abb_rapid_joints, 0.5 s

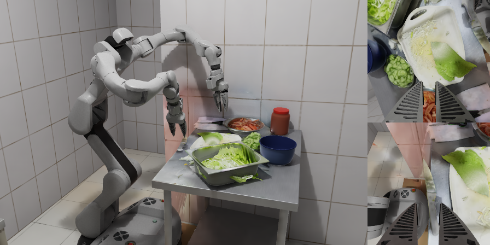R joints 21 -42 -83 -133 62 -70 15, 321 62 81, -3 41 -91, 100 7 0, 55. L joints -73 61 128 -119 -16 35 -62, 529 242 200, 22 -1 -98, -93 29 -21, 28. Camera 972 -1673 828, -32 88 -34, 94 34 0
T_ROB_R: MoveAbsJ [20.6,-42.0,-83.0,-132.7,61.7,-70.3,14.6], vmax, fine, tool0;
T_ROB_R: g_MoveTo 54.9;
T_ROB_L: MoveAbsJ [-73.0,60.6,127.6,-118.6,-16.4,35.1,-62.4], vmax, fine, tool0;
T_ROB_L: g_MoveTo 28.3;

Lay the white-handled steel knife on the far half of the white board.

T_ROB_R: MoveAbsJ [28.2,-36.9,-91.4,-127.2,58.3,-65.1,20.4], vmax, fine, tool0;
T_ROB_L: MoveAbsJ [-76.8,61.1,132.1,-118.4,-18.1,33.6,-61.4], vmax, fine, tool0;
T_ROB_L: g_MoveTo 29.9;
